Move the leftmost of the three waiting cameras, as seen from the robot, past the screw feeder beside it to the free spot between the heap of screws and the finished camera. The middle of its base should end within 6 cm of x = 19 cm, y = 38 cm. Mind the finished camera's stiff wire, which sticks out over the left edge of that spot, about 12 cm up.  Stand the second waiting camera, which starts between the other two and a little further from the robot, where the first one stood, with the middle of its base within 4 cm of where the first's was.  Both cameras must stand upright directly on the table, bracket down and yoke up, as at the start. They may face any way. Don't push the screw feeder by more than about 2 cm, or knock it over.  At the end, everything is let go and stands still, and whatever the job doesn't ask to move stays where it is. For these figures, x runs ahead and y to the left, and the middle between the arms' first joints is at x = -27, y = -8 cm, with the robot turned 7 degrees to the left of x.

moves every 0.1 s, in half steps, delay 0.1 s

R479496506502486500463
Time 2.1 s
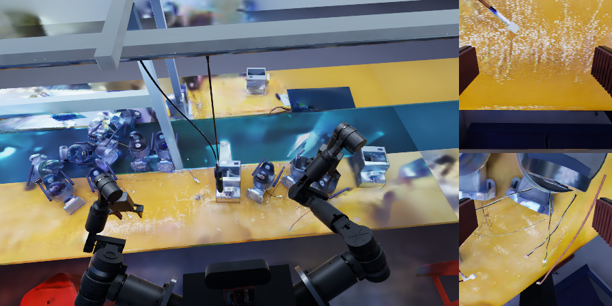C555 R599789409501600498579498439087e566761376 L374814371499600498600501509087e352785331

R463494509504474500463
R432488518506452501473e434476472
R408482524508434501493e419468463
R387478526510426503506
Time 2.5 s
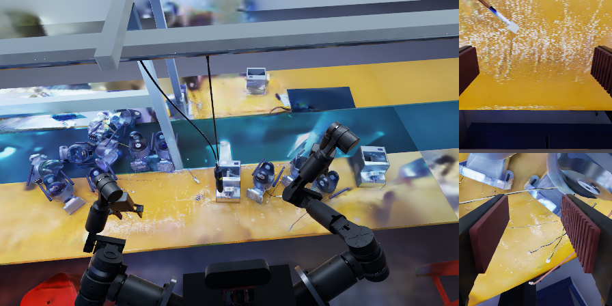C555 R586786413501600503596500471047e558758372 L374814371499600498600501509087e352785331

R387480528510424505500
R389480527509424507500
R389480527507424509500e465474483
R389480529505424508500e473468490
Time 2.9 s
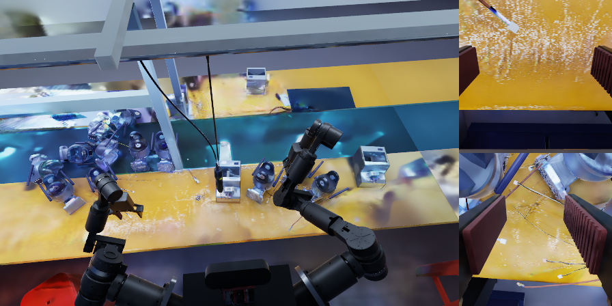C555 R562781419492599509595505531048e549753367 L374814371499600498600501509087e352785331

R387480526505424510500
R395480525503426510500
R404482524501432510500
R424486520499448508500
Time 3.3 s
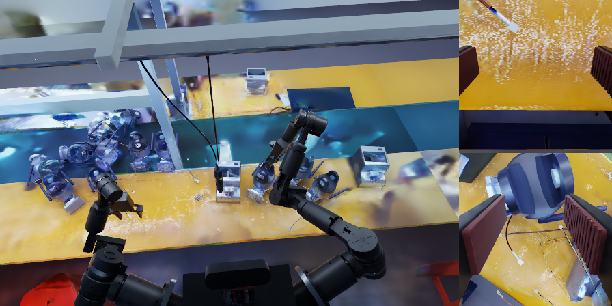C555 R538777425480598505562509578048e545746367 L374814371499600498600501509087e352785331

R444488515499460506500
R473496508498480502500
hold
R504502500e509506507
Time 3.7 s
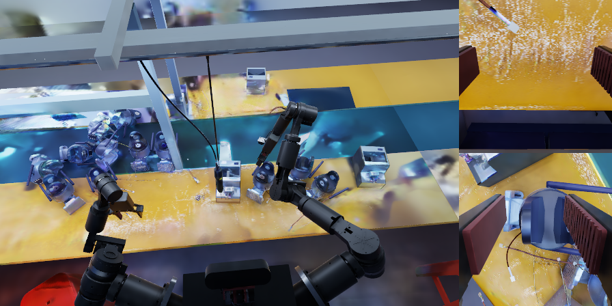C555 R530775427477597501546510588048e545741369 L374814371499600498600501509087e352785331

R506504501e510508505
R506504501
hold
hold
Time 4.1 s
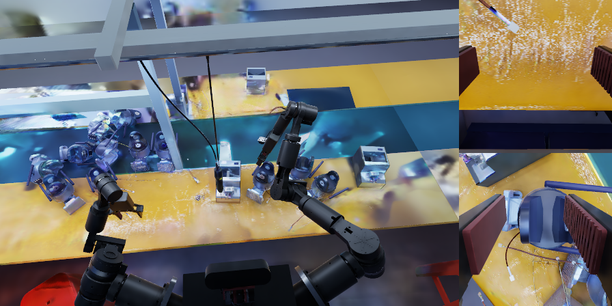C555 R530775427478597501546510588048e546741369 L374814371499600498600501509087e352785331

hold
hold
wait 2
R508520483497500494500
R515538467493498487500
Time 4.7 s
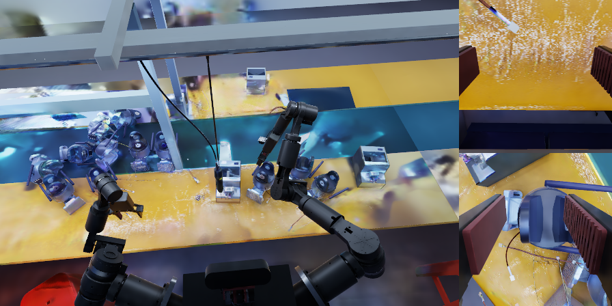C555 R531776426479598500547510588048e546744368 L374814371499600498600501509087e352785331

R518570459491498485500
R520594460491498483500
R512588475495498490500
R503574490e515560483
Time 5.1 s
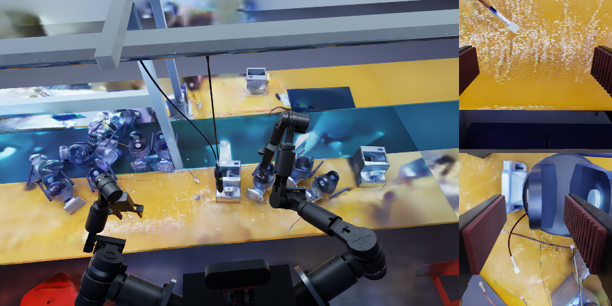C555 R535793419489599495547510588048e546754365 L374814371499600498600501509087e352785331

R500556498e521548492
R500542498
R502520500
R500506500
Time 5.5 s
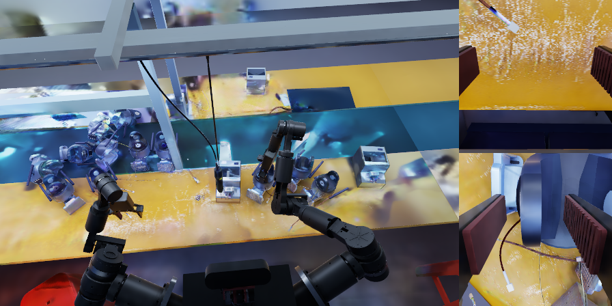C555 R535801418489599494547510588048e548761363 L374814371499600498600501509087e352785331

hold
hold
R500500500500500500460
R500500500500500500460
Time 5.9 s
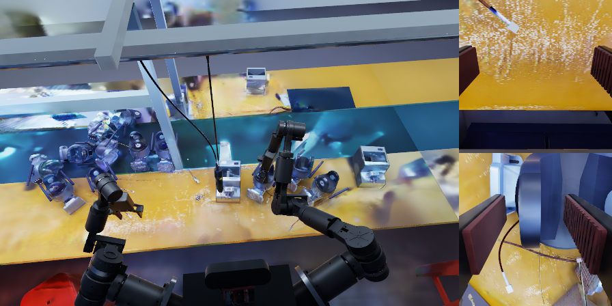C555 R535801419489599495547510588037e548761362 L374814371499600498600501509087e352785331

R500500500500500500464
R498500500500500500474
R500500498500500500474
R500500500500500500474
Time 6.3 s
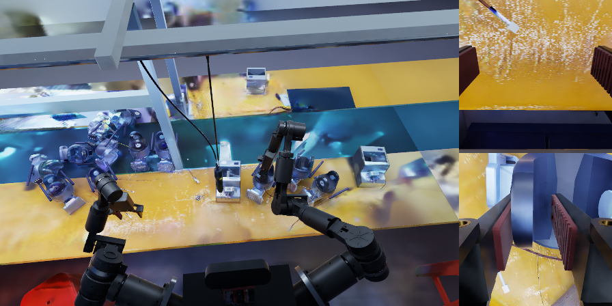C555 R535801419489599495547509588027e548760363 L374814371499600498600501509087e352785331

R500478496
R501458492
R495442463498498500490
R493432437498496498490
R474460409498508496490e482510472
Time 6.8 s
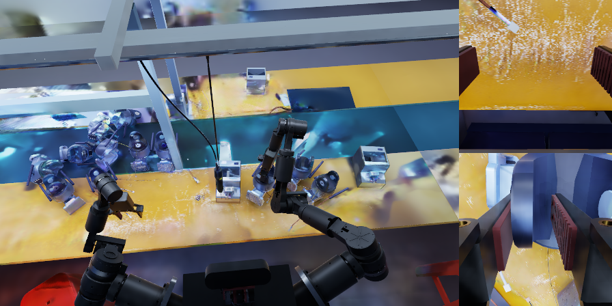C555 R535791411490599493546511588027e546759361 L374814371499600498600501509087e352785331

R455488390497520494490e470528447
R435502390497530494490
R418502401499542494490
R403500411502546496490
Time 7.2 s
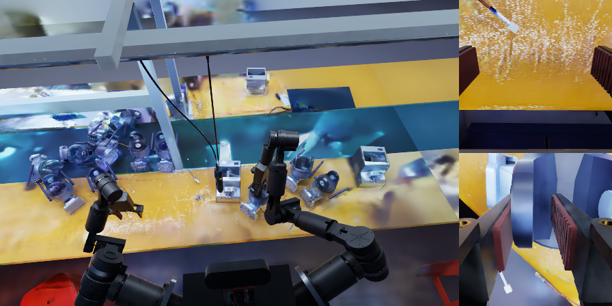C555 R521789388493599492569511572027e540762352 L374814371499600498600501509087e352785331

R398500421504546496490
R391500434506544499490
R385500442508542501490
R380500451508538503490
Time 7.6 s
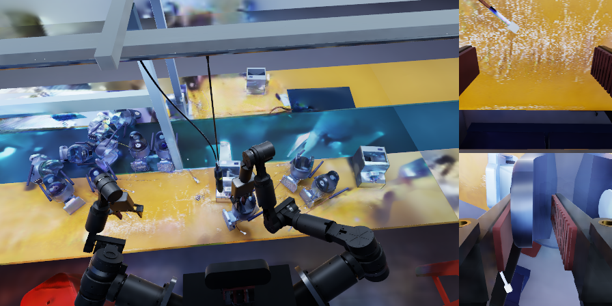C555 R495789373491600500594508534027e539763348 L374814371499600498600501509087e352785331

R379500459508534505490
R378502469506526505490
R378504475504520502490
R405522484502512502490
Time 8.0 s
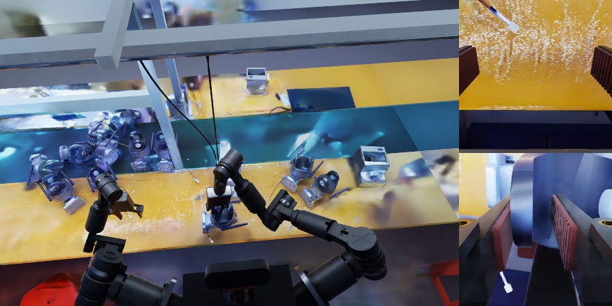C555 R472790367489599504598510514027e537758348 L374814371499600498600501509087e352785331

R432538492
R460542497
R478536498
R490528499e514500521
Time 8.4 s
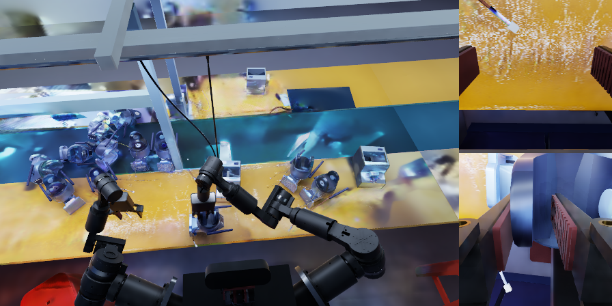C555 R462798365488599504598511514027e536754349 L374814371499600498600501509087e352785331

R496522500e518498528
R502512504
R502502504
hold
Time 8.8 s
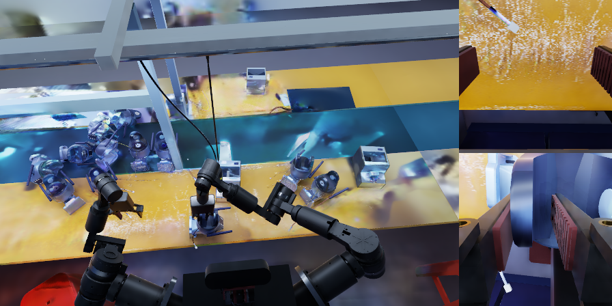C555 R462801365489599504598511514027e538754352 L374814371499600498600501509087e352785331

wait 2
R498500500500502500524 L500500500500500500463
R498500500500502500524 L500500500500500500463
R500500500500500500521 L500500500500500500472
R500500500500500500506 L500500500500500500492
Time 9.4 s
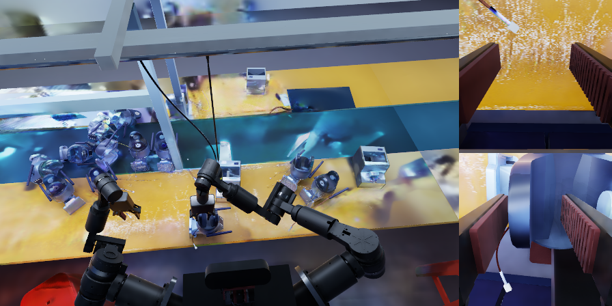C555 R462801365489599505598511514049e538754352 L374814371499600498600501509043e352785331

L500500500500500500506
hold
hold
hold
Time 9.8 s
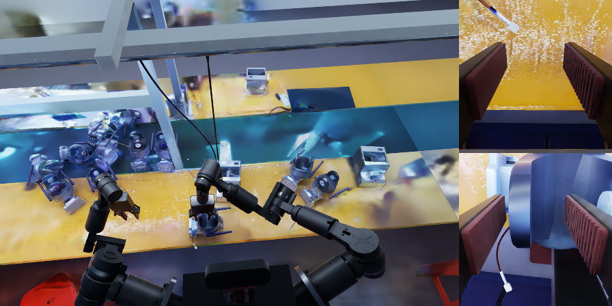C555 R462800365489599505599511514049e537752352 L374813371499600498600501509048e352784331

hold
R500474500 L504498502
R500448500 L508494505
R521416510502504500500 L515490507e479476508
R545392518502508500500e509440541 L521486510502500500500e471468512
R579410535502512500500e533464559 L525480512
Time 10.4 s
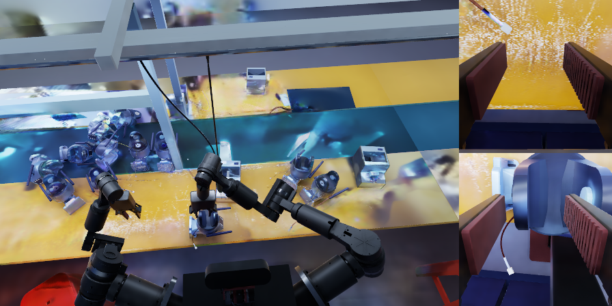C555 R466785366489599505599510510049e538748356 L377812372499600498599501510048e351782334

R608434551502516500500 L535476515504502502500
R621470563502518498500 L545468516e505466541
R623492567502516498500 L555464517504500502500e502456546
R622500573502514498500 L559458519506502505500
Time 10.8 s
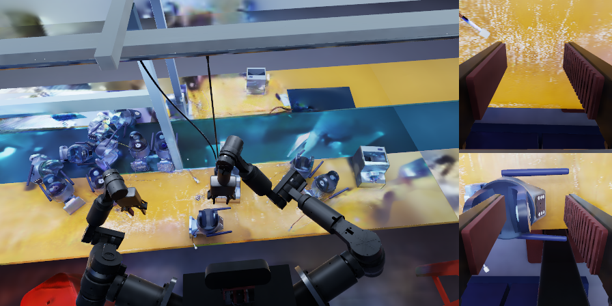C555 R490776378491599508600509499049e549746368 L386806375497600500599503511048e353776342

R622502577502514500500 L569454518506502503500
R620502581500512500500e595514558 L581450513506502503500e546452566
R619502583500510498500e600506555 L589448512506504503500e544438566
R619500587502510498500 L592444508506504505500
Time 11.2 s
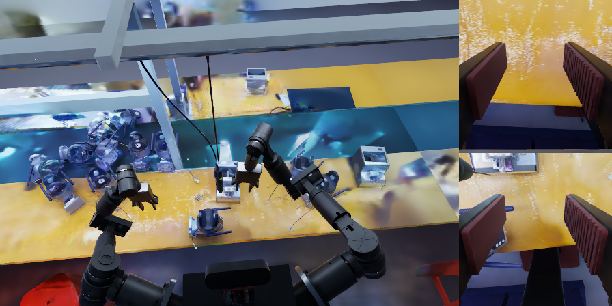C555 R515777394492599509599509492049e567750379 L402796378495600504599504512048e364767354

R617500586502510498500 L598442502508502505500
R615500586500508498500 L607446495508504503500e579432557
R615500588500508498500 L611448490508504503500e574420551
R615502590502508498500 L608452485508502505500
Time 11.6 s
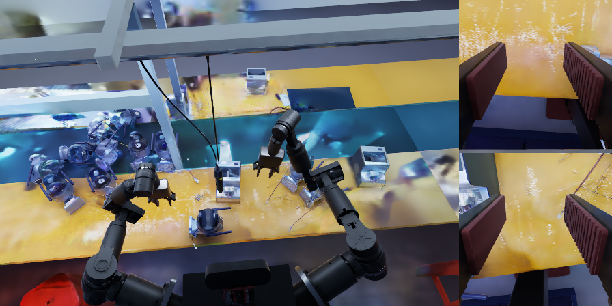C555 R539777412494599510599508487049e587750386 L424785377492599509599506513048e380754366

R615502588502508498500 L610458481508502505500
R615500588500508498500e605474513 L608468479508502505500e586430523
R617500588500508498500e602468509 L604474477508502505500e575424516
R613498582500508498500 L590480480508502505500
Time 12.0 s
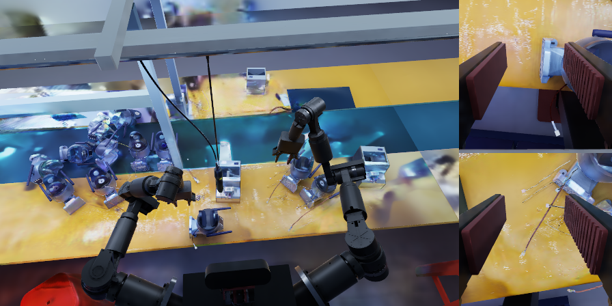C555 R562777431495599511598507484049e607746389 L446778373489598514599509514048e398742371

R608500578500508498500 L584488479506502503500
R585500560500506498500 L566494484504502502500
R566500544500506500500 L551496486504502502500e536462497
R534500523 L529498492e514470501
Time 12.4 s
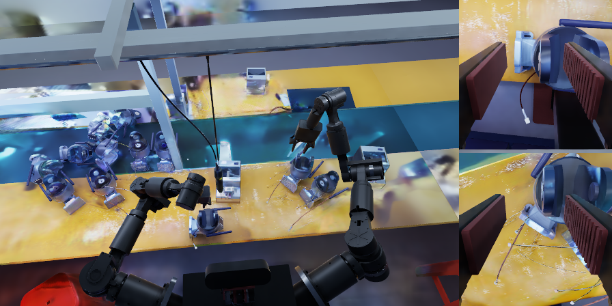C555 R580777444496599512598506481049e618741389 L460776369488598518599510513048e410734371

R512500505 L506498501
hold
hold
R498522498494500501500 L497522492492500499500
R498544496486498503500 L493544485486500499500
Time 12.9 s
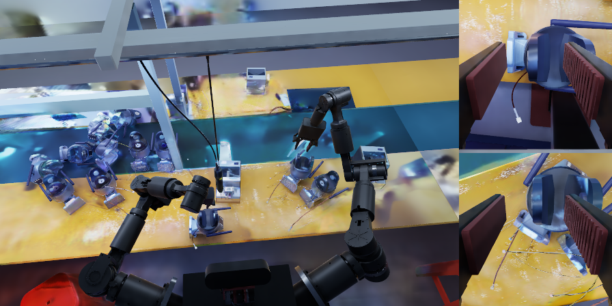C555 R582778445496599510598506479049e620742389 L461777368488598517599510513048e410734371

R499570494484498503500 L489572483482498498500
R499586492484498503500 L489592483482498498500
R499578494488498503500 L491584487488498499500
R500564496494500501500 L495568494494498499500
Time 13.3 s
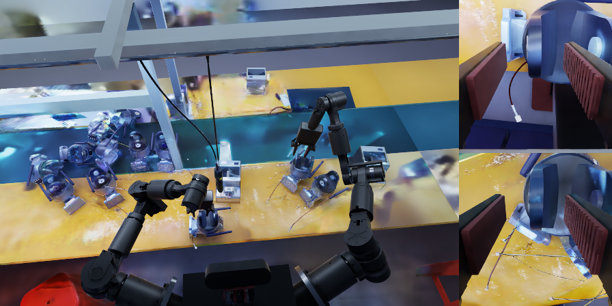C555 R581793444493600500598507480049e620747388 L460794365489599505599511512048e405744370

R500546498 L496550498
R500534498e493526493 L498536500
R500518498e492518497 L500518500
R500506498 L498506500
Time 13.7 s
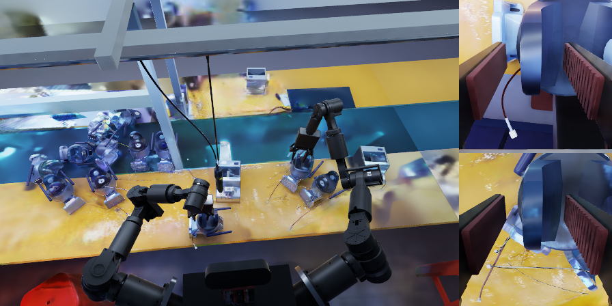C555 R581801444493600499598506481049e620752386 L459801365489599504599511513048e402749369

hold
hold
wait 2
R500500500500500500460 L500500500500500500460
R500500500500500500460 L500500500500500500460
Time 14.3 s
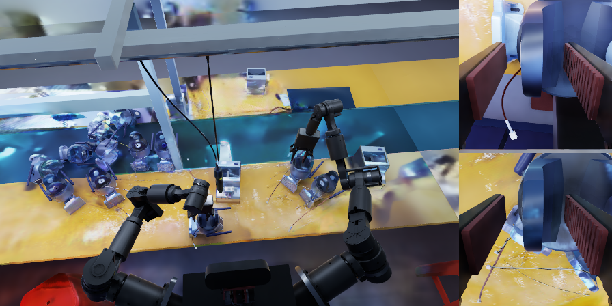C555 R581801444493600499598506481037e620752386 L460801365489599504599510513037e402750369

R500500500500500500464 L502500500500500500464
R500502502500500500475 L500500500500500500473
R500500500500500500475 L500500500500500500473
R500500500500500500475 L498500500500500500473
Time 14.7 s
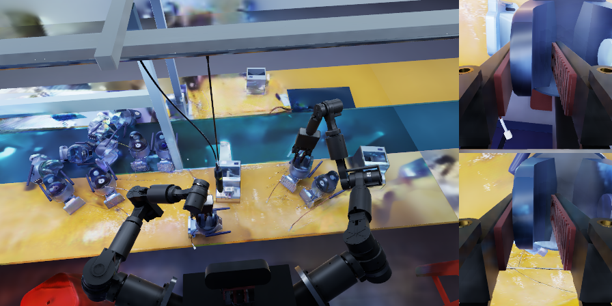C555 R581800444494600498598506481026e619751387 L459801365489599504599511513028e401748369

R496480500 L496482500
R494462499 L496462502
R468442495 L473442510500506500490
R443430489 L448430516500512500490
R408456478500494500490 L417456535500510500490
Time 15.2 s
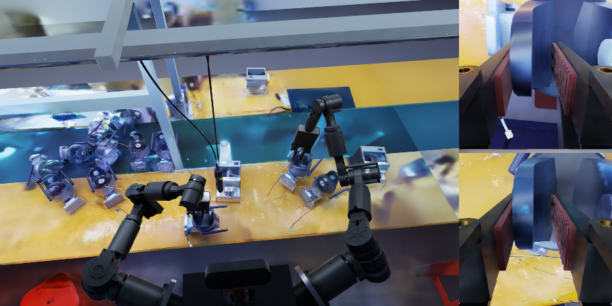C555 R573789442493600499598506481026e611747389 L451790367488599504599511506028e395746370

R386486468500490500490 L397486549502510498490
R379498457500488500490 L391500559
R382498454500488500490e410514492 L394500565500500500490
R386504452500490500490e411516488 L397500571
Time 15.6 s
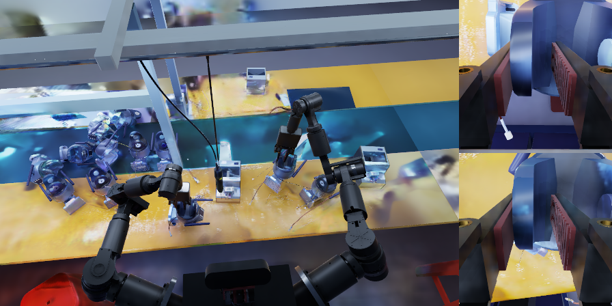C555 R549789434494600498599505488026e596747389 L429789379489599505599511500028e377745368

R388510450500490500490 L401500576
R415524463500492500490 L403500576500492500490
R442540475 L403500578500492500490
R469542485 L407506576500494500490
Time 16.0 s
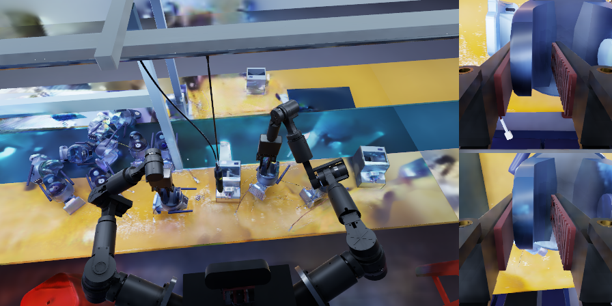C555 R533795426494600497599506492026e586751386 L410789396489599504599511501028e362744364

R483536490 L409510572502494500490
R492528495 L431526552
R498520498 L453540536
R500510498 L472540520
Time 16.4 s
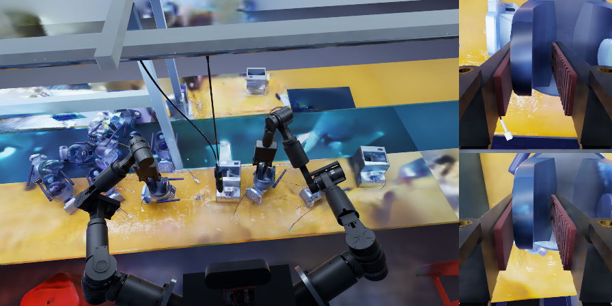C555 R532800426495600498600505492026e585754385 L398794406489599505599511503028e354744360

L485536509
L494528505
L498520502
L498510500
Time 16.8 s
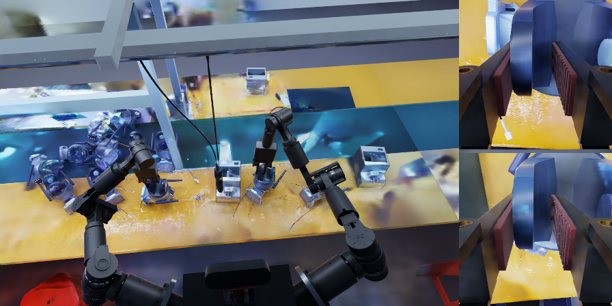C555 R532800426495600498600505492026e585755384 L396801407489599504599511504028e352746358

hold
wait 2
R500500500500500502525 L500498502500500498523
R500500500500500500525 L500500502500500498523
R500500500500500500522 L500500500500500500521
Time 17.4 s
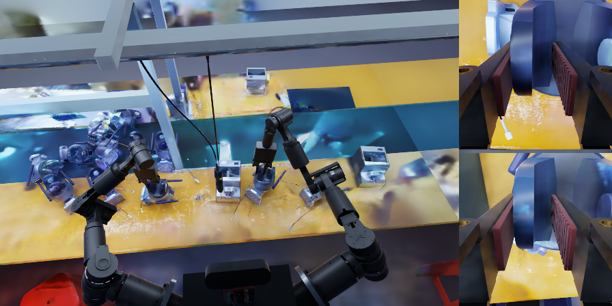C555 R531800426494600498599506492046e585755384 L395801407490599504599510504046e351747357

R500500500500500500506 L500500500500500500506
hold
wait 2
R500480500 L500480500
R500460500 L500462500
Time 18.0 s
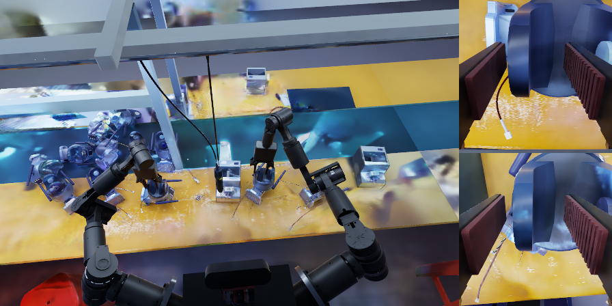C555 R531798425494600497600506492049e584751385 L395799407489599505599511504049e352744359

R500428500 L500430502
R502404500 L502408500
R517402493 L503404488
R533408487 L500408474
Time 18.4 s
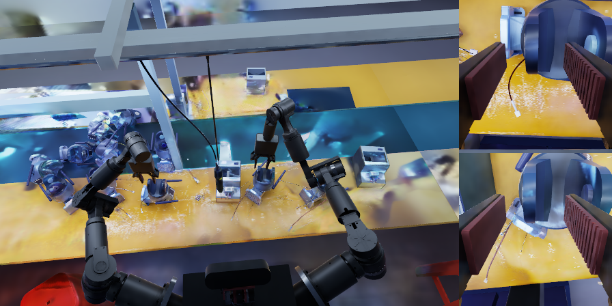C555 R534780424495600497599505491049e583743388 L395781405489599504599511504049e355738362

R539434485 L499430468
R537456485 L501450466
R523478490 L502476480
R506494499 L500494496
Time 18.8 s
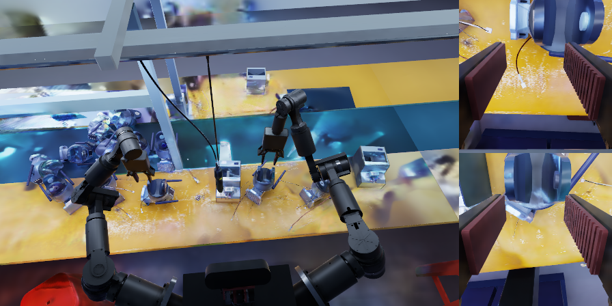C555 R540771422494600498599506492049e585739389 L395772400490599505599510504049e356734363

hold
hold
hold
hold
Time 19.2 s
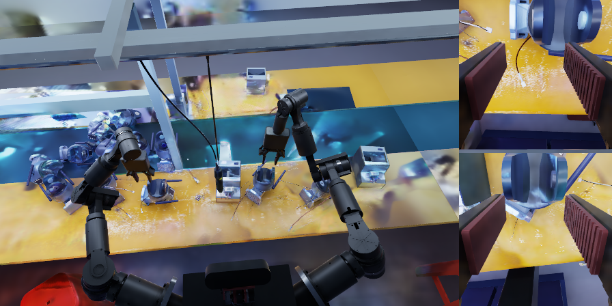C555 R540771422494600498599506492049e585739389 L395772400490599505599510504049e356734363

hold
hold
hold
hold
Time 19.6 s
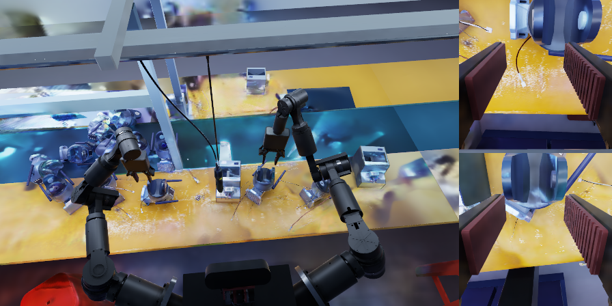C555 R540771422494600498599506492049e585739389 L395772400490599505599510504049e356734363

hold
hold
hold
hold
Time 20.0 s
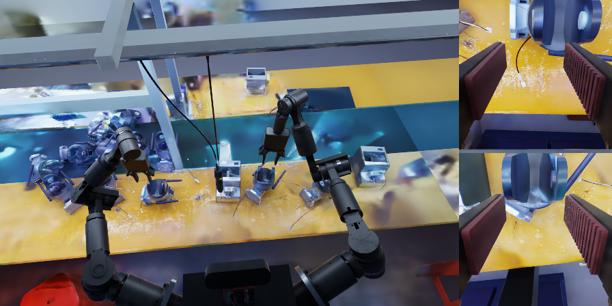C555 R540771422494600498599506492049e585739389 L395772400490599505599510504049e356734363

done
